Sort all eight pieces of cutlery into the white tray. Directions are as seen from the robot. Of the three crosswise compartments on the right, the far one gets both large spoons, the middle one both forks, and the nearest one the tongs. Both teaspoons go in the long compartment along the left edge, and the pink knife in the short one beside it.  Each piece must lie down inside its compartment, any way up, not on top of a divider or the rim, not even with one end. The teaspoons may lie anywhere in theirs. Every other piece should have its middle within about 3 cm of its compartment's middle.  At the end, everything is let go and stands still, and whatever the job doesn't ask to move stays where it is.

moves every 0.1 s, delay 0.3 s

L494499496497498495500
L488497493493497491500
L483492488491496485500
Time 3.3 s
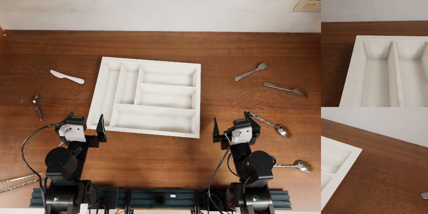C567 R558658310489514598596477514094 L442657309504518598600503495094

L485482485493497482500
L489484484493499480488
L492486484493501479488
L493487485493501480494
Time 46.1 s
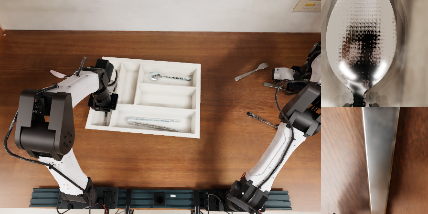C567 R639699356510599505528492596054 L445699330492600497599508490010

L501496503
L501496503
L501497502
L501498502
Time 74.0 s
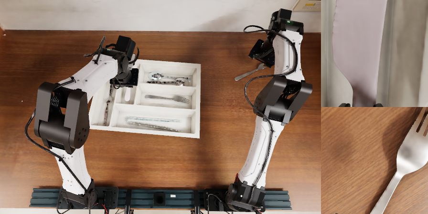C567 R606686381515597521580501439051 L468688355503597523600498494014

R501512496502529505500 L499508501496502501490
R499517497499515503500 L499503505494501501490
R498521496498507501500 L500499509494501500490
R497522496497503500500 L501495512497501499490
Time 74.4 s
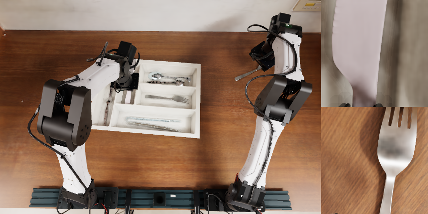C567 R607689380515597519556508417051 L468693354502598521600499493014

R498519495497501500500 L501494510497501499490
R500517496497501500500 L501494509497501499490
R500518495497501500500 L501494508497502498490
R500519495497500500500 L501495507496502498490
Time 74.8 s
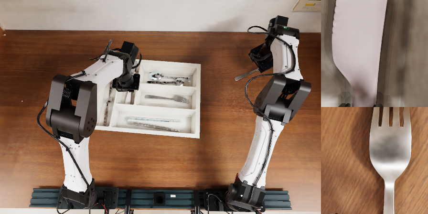C567 R607692381515597519545511411051 L467698353499599511600501493014

R500517495497500500500 L501495506496501498490
R499514495497500500500 L501494506
R499513495497500500500 L501493506
R499511495 L501493506
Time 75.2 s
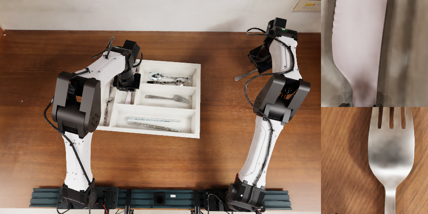C567 R607695381515597519544511411051 L468699353498600504600502492014

R499510495 L501493506
R499509495 L500494505
R499509495 L500494505
R500506496 L500495503
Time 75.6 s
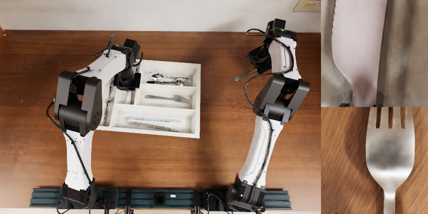C567 R607696381514597518544510411051 L468699354498600502600502492014

R500504497 L500496502
R501502499 L500497501
L500497501
L500497501
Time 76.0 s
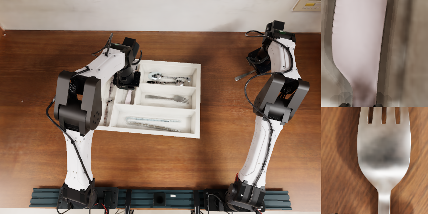C567 R607698380514598517544509411051 L468698354500600502600500492014

L500497501
L500497501
L500498501
L500498501
R500498501 L500498501
R500497501 L500498501
R500497501
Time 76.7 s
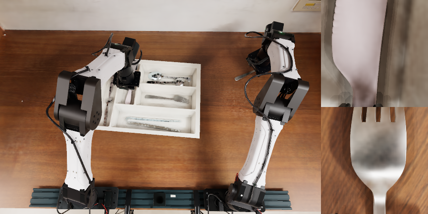C567 R607699379514598516544508411051 L468698355500600502600500492014

R500497501
R500503501
R500508501
R500509499500500500460 L500499500500500500514
R499509495498500500460 L500499500500500500511
R499506495498500500470 L500499500501500500509
R499505496498500500488
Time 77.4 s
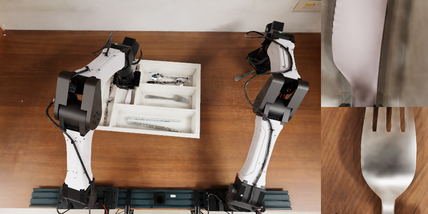C567 R608699381515597518544510411040 L468698355500600502600500492015

R499505495498500500492
R499504496498500500492
R499505495498500500492
R500484500501500500492 L500486500502500499500
